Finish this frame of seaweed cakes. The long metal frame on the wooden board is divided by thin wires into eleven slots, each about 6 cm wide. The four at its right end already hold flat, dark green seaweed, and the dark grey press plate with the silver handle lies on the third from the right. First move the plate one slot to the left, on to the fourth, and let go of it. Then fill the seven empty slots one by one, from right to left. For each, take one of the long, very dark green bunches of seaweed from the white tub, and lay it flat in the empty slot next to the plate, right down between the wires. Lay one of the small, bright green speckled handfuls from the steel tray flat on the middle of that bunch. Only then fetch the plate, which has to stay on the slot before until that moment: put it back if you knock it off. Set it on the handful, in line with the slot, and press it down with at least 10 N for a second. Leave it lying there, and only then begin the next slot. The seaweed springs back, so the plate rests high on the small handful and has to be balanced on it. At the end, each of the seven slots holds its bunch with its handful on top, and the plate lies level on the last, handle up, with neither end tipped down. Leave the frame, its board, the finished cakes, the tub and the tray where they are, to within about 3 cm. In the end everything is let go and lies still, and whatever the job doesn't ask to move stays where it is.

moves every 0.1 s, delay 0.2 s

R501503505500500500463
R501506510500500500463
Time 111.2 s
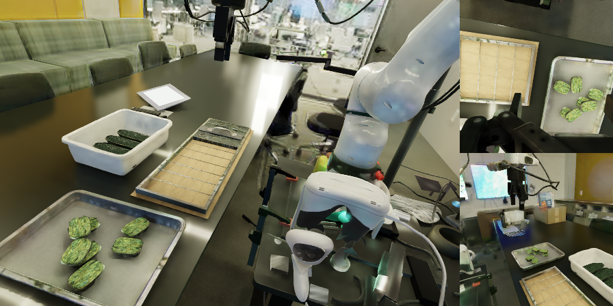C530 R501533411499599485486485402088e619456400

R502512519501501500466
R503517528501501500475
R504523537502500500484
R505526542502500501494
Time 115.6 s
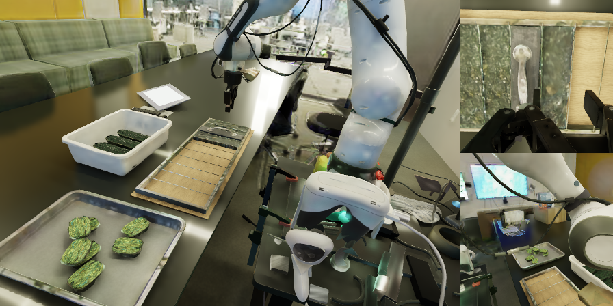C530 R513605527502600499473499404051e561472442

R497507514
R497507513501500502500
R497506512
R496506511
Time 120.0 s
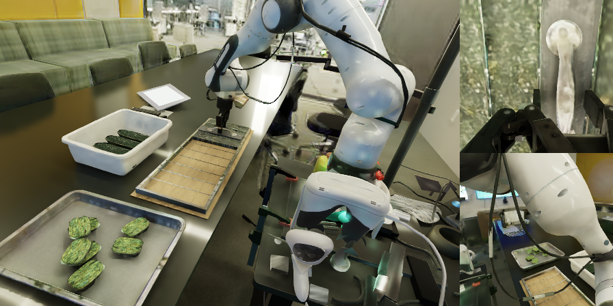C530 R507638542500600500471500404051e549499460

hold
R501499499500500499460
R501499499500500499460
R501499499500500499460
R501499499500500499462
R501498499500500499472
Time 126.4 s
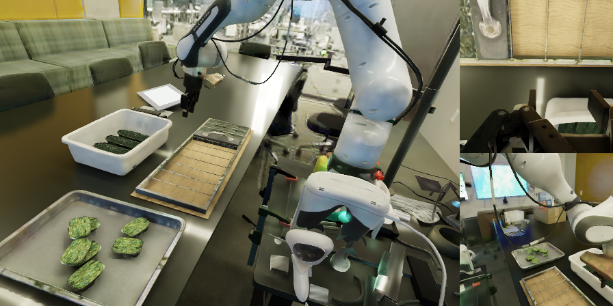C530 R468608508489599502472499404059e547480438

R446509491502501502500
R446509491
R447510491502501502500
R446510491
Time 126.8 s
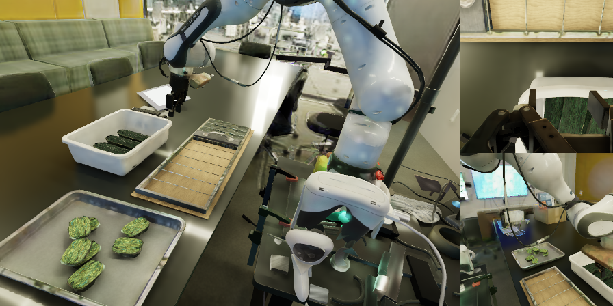C530 R454607503487599503471499404059e543484437

R446510490502501501500
R445510490502501501500
R445510489502501502500
R447511490
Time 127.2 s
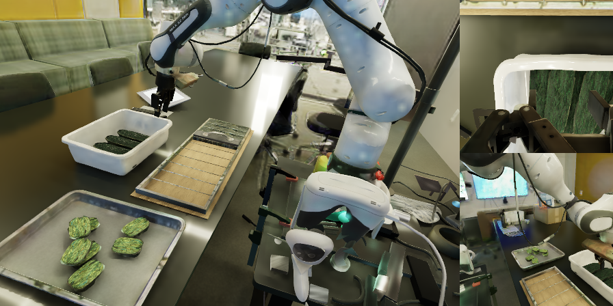C530 R442607498485599503471499404059e538489435

R452512492
R458512494502501501500
R468512498
R473512498
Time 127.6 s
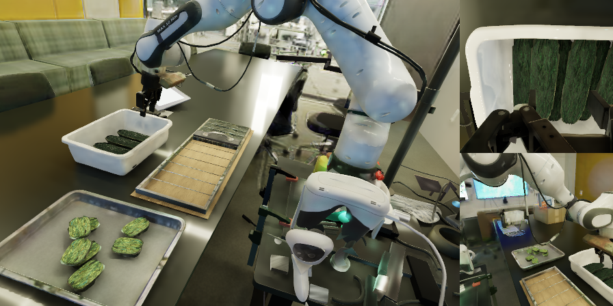C530 R430606494483598504471499404059e534494434

R475512498
R476511497
R477511496
R479512496501501501500
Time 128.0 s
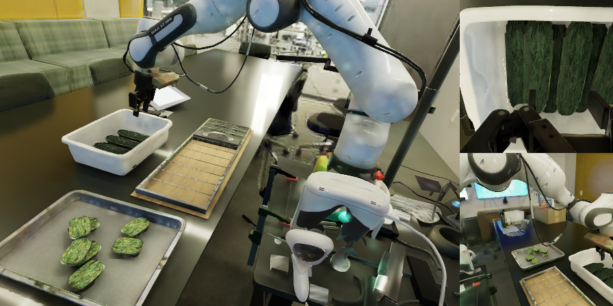C530 R424606492482598505470499405059e531498434

R480512496
R481512496
R481512495
R483512496
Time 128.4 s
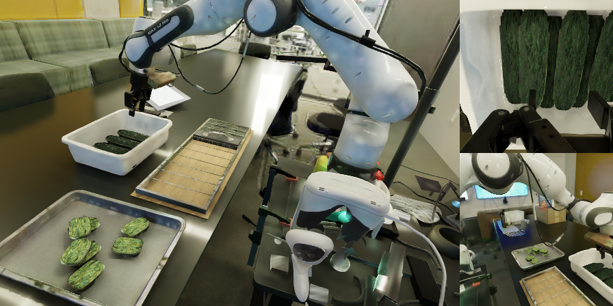C530 R421606492481598505470499405059e530501434

R486512496
R488512497
R490512498
R491512498
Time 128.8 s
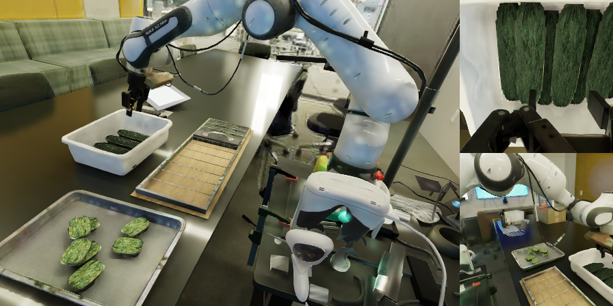C530 R419606491481598505469499405059e529502433

R491512498
R491510498
R493507499
R496503501
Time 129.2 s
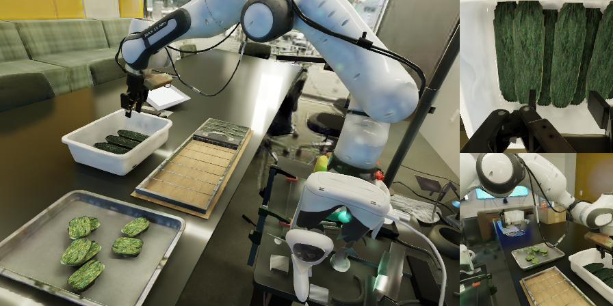C530 R418607491481598505469499405059e529503434

R499499502
R501497503
R502497502
R502498500
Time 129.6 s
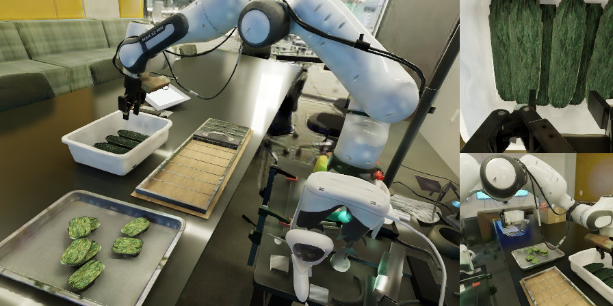C530 R416609490481598505469499405059e527507433

R502500499
R502500498
R502500498
R502500499
R502500499
R502500499
R502500499
R502500499
R502500499
R502499499
R501498499
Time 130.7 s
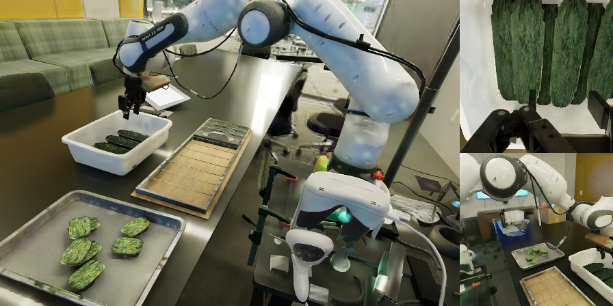C530 R416609491481598506469500405059e527507433

R501498499
R501498499
R502504503
R503510507
R504520514
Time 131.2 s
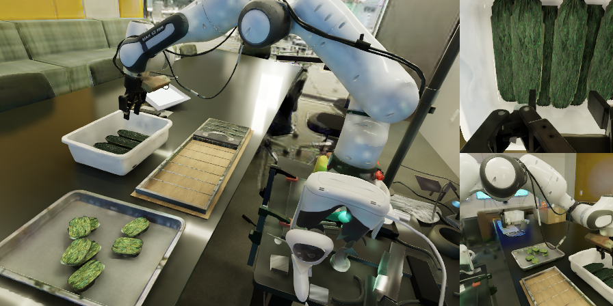C530 R416609491482598505469500405059e528506433

R504528519501501501500
R503535524
R502540526
R499543523501500502500
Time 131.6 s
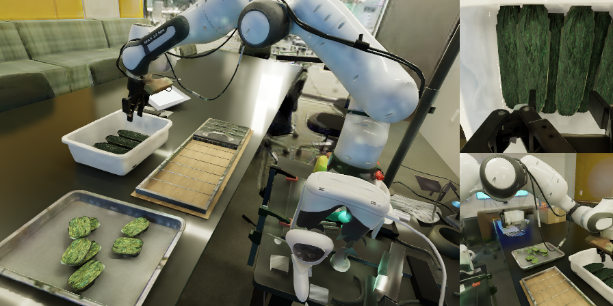C530 R419613493483598506468500405059e528507434

R495543520
R491541515500498503500
R487538511500498504500
R486533508500498504500
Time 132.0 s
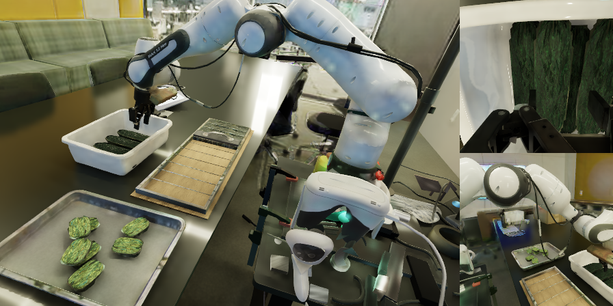C530 R423624498485599507465501406059e527513437

R485524506500498504500
R485520505499498504500
R486517505499498504500
R487517505499498504500
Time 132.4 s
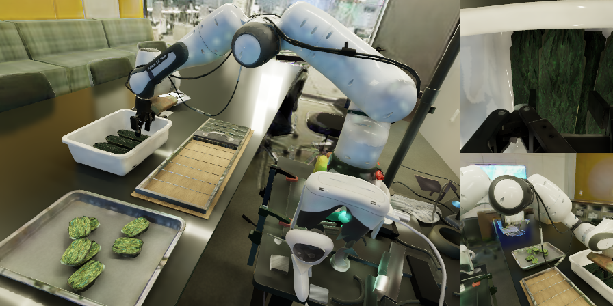C530 R423632499485599508466502406059e526519438

R488517505499498504500
R488517505499498504500
R488517505499498504500
R488517505499498505500
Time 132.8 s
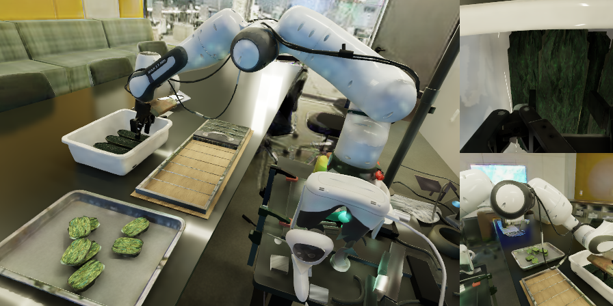C530 R423635499485599508466502406059e525522438

R488515505499498505500
R489512504499498504500
R489509504499498504500
R489507504499498504500
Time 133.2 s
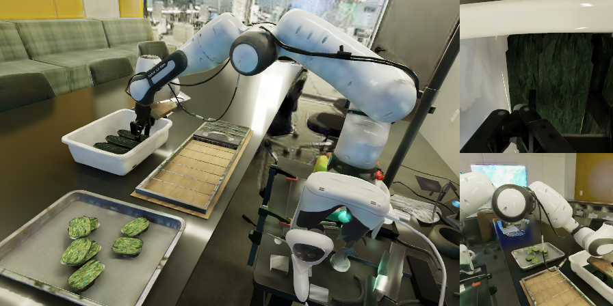C530 R423637499485599508466502406059e525524439

R489507504499498504500
R490507504499498504500
R490506504499498504500
R491503504499499503500
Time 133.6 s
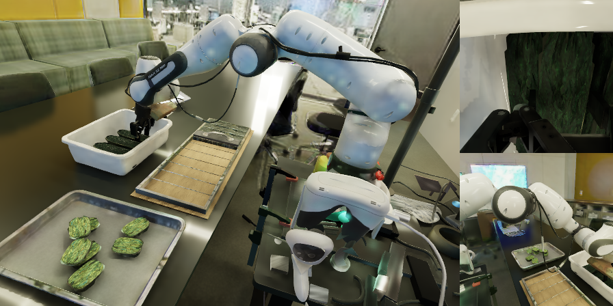C530 R422639499484598507466502406059e525525439

R493500502
R495498500
R498497498
R500498497
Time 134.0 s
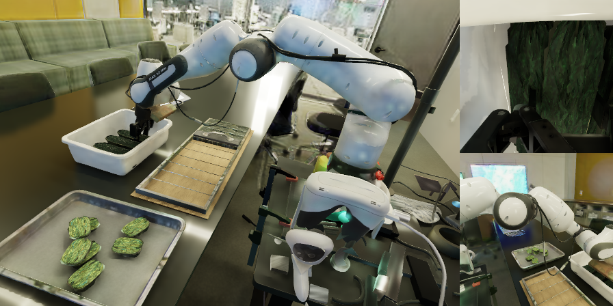C530 R420640501481598507467500406059e525529441

R502499498
R503499498
R503500498
R503500498
R503500498
R503499499
R502499499
R502499499
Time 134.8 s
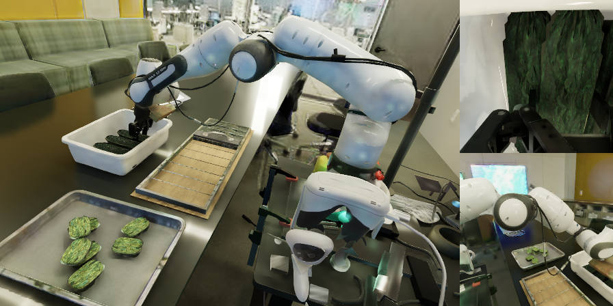C530 R419640501481598506467499406059e525529441

R502499499
R502499500
R502499500
R502499500
R502499500
R502499500
R502498500500500500460
R501498500500500500460
R500497500500500500460
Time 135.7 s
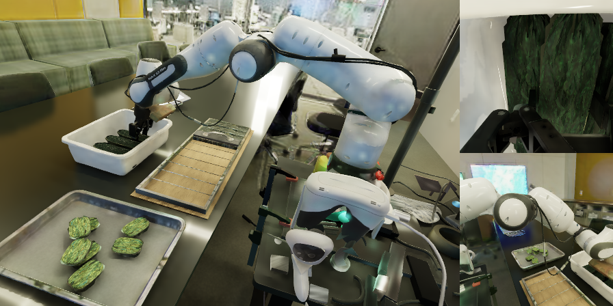C530 R420640500481598506467500405059e525529441

R500498500501500500460
R500499501501500500460
R500498501500500500460
R499491501500500500460
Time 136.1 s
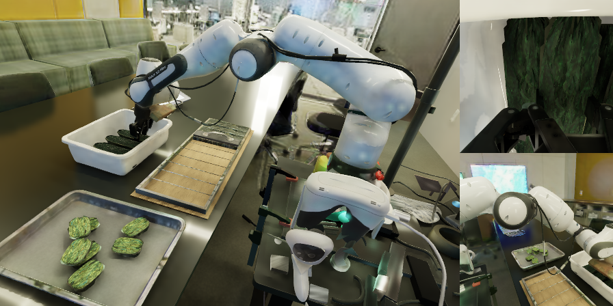C530 R420640500482598506467500405045e525528440

R500484501
R501471500
R503460499
R505448498
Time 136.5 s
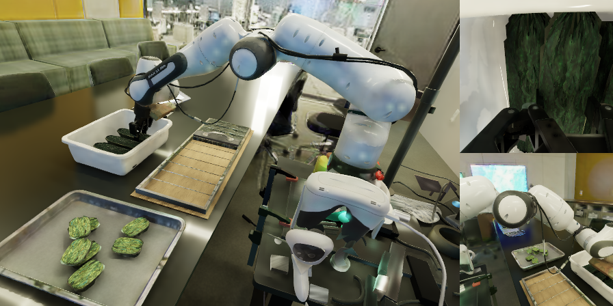C530 R420638501481598506467500406045e526526440

R506440496
R511437496
R516438496
R528453498
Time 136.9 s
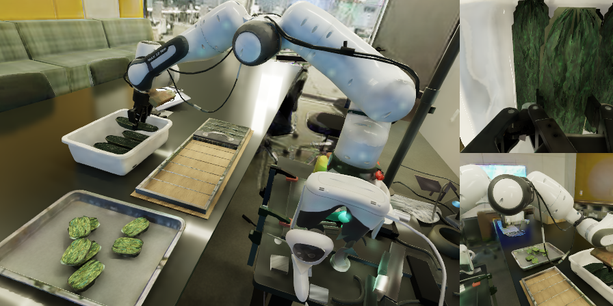C530 R419623501480598506467499406045e527516439

R539467499
R548484501
R550495502
R550500503
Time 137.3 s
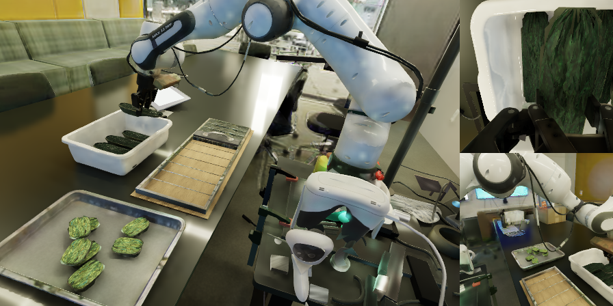C530 R426608501482598506466499406045e531502437

R549502503
R547501503501498502490
R545499503501498503490
R543497503501498503490
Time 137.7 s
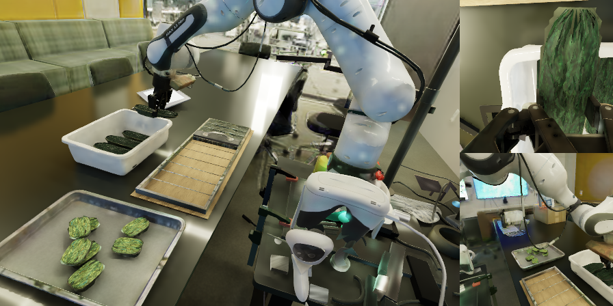C530 R441609503484599506466500406045e537492437

R542496503501498503490
R540496503501498503490
R539496503501498504490
R538496504501498504490
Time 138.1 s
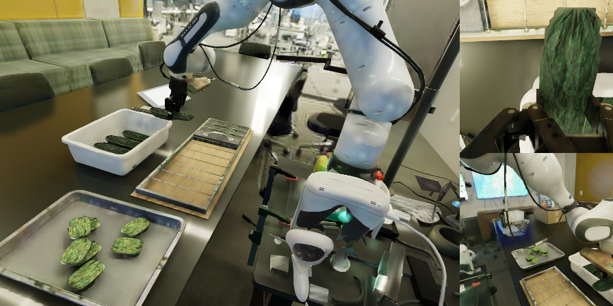C530 R455610504484599506467500406045e542485437

R537496505501498504490
R537496506501498504490
R536496507502498504490
R535499507502498504490
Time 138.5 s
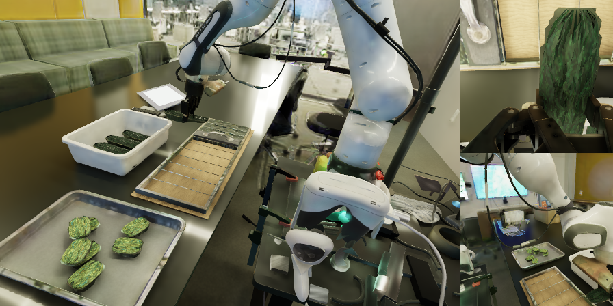C530 R472612505484599505467499406045e549478437

R533501507502498503490
R530507508502498503490
R528512509502498503490
R522516510502498504490
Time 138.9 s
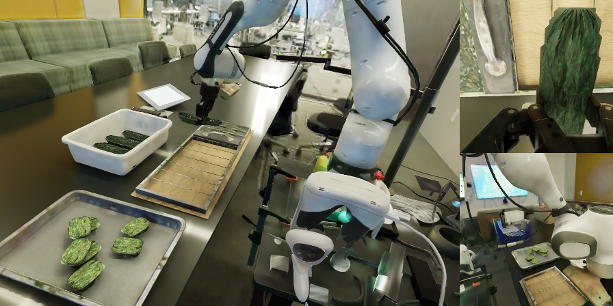C530 R486614506484599504467499405045e555474439

R515517511503498504490
R508516511503498504490
R498510511503498503490
R494510512503498503490
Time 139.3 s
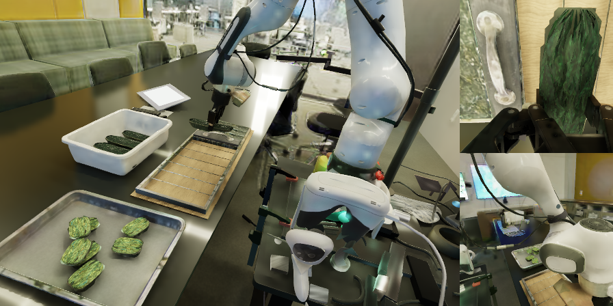C530 R498620506484599504468498405045e558474441

R492510513503499503490
R492511514503499503490
R492512515503499503490
R491511515503499503490
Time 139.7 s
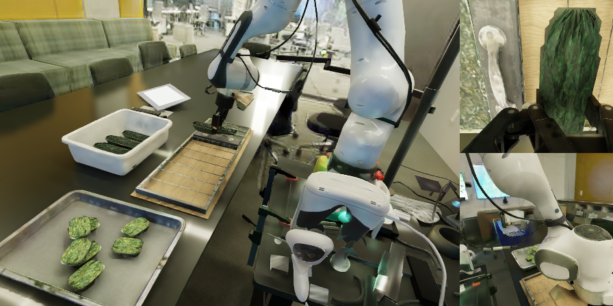C530 R501623506484599504469499405045e559474443

R490510515503499503490
R490509515502499503490
R489509515502499503490
R488507515503499503490
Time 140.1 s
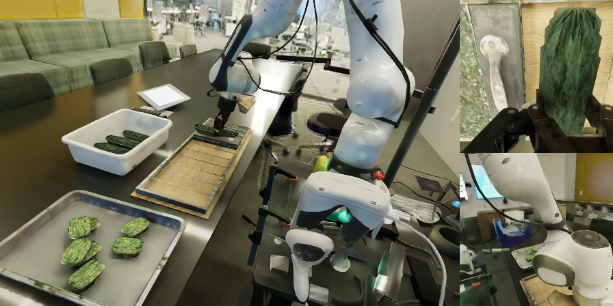C530 R503625506484599504469499405045e559475445

R486505515503499503490
R485503514503499503490
R484502514503499504490
R484501514503500504490
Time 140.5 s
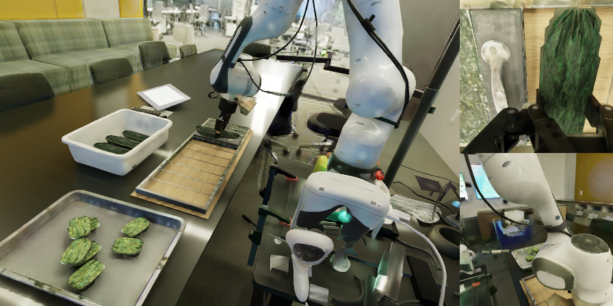C530 R505627506484599504469499405045e559476446

R485501514503500503490
R487502513502500502490
R489502510
R492502507
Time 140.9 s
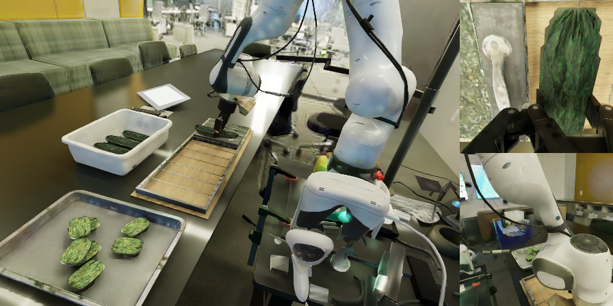C530 R503627507482598505469500405045e559476447

R496502504
R499501502
hold
hold
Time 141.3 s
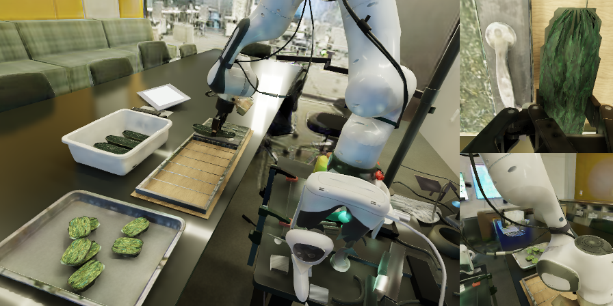C530 R500628510481598506469500405045e558478448

R501498499
R501498498
R501498498
R501498498
R501498498
R501498498
R501498498
R501498498
R501498498
R501498498
R501498498
R501499498
R501499498
R501499498
hold
R501510500
R501518500
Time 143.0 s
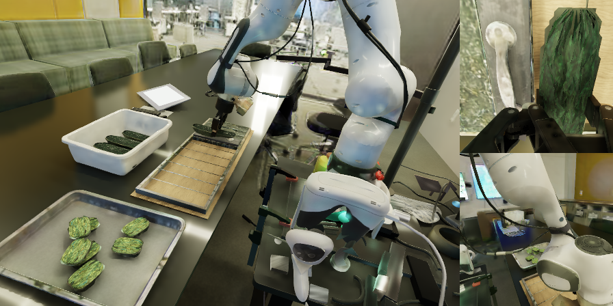C530 R500627510481598506469500405045e558478448

R500524501
R499523503
R498524506
R498523507
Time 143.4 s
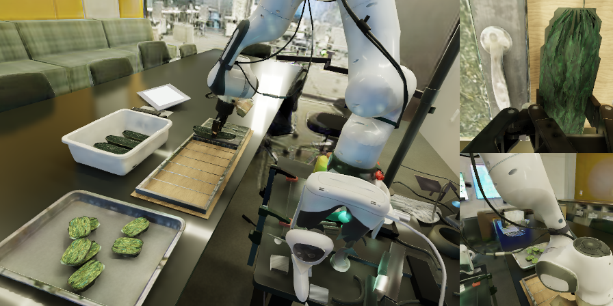C530 R501629508482598506470500405045e557478448

R496522509
R495521510
R494520510
R494520510
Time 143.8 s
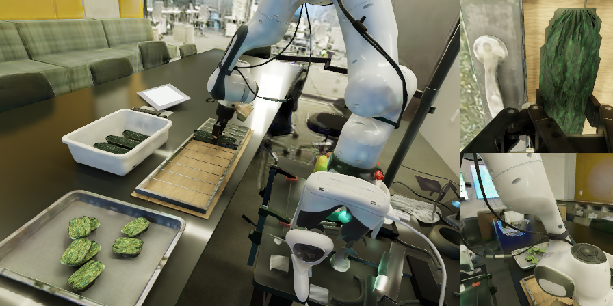C530 R502634507482598506470500405045e556481450

R494520510501500502490
R495517510
R495515510
R495512509
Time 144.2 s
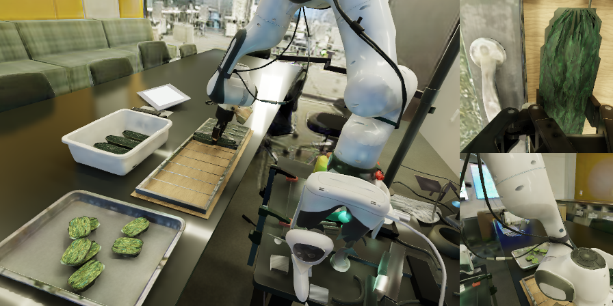C530 R502637507482598506470500405045e555483452

R494510509
R494509509
R495509509
R496509507
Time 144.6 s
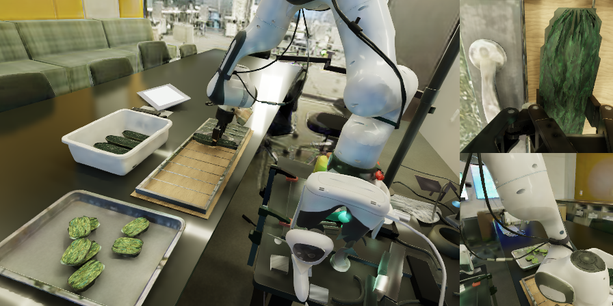C530 R502638508482598506470500405045e555484453

R497508505
R498505503
R498501501
hold
